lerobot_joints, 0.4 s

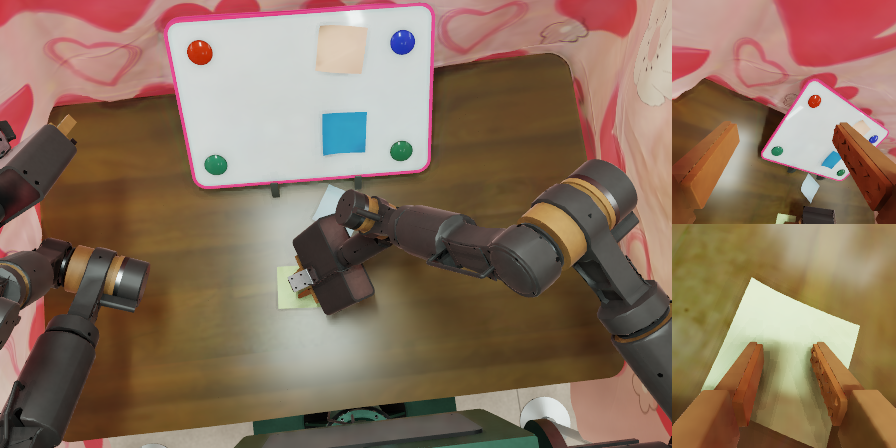R joints 10 121 104 69 -126 -32 56, 294 76 17, -18 55 -82, 95 32 1, 26. L joints -143 -99 111 -139 -6 143 -58, 480 346 372, 73 -19 -65, 21 -84 49, 53. Camera 199 24 1132, 17 -2 -98, -11 -99 0
{"right_j1.pos": 10.4, "right_j2.pos": 121.2, "right_j3.pos": 104.3, "right_j4.pos": 69.4, "right_j5.pos": -126.1, "right_j6.pos": -31.7, "right_j7.pos": 56.4, "right_grip.pos": 37, "left_j1.pos": -143.4, "left_j2.pos": -99.0, "left_j3.pos": 111.2, "left_j4.pos": -139.4, "left_j5.pos": -6.5, "left_j6.pos": 142.9, "left_j7.pos": -57.6, "left_grip.pos": 73}

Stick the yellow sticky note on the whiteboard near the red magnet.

{"right_j1.pos": 11.1, "right_j2.pos": 120.9, "right_j3.pos": 104.4, "right_j4.pos": 70.7, "right_j5.pos": -125.9, "right_j6.pos": -31.4, "right_j7.pos": 56.1, "right_grip.pos": 37, "left_j1.pos": -143.4, "left_j2.pos": -99.0, "left_j3.pos": 111.2, "left_j4.pos": -139.4, "left_j5.pos": -6.5, "left_j6.pos": 142.9, "left_j7.pos": -57.6, "left_grip.pos": 72}
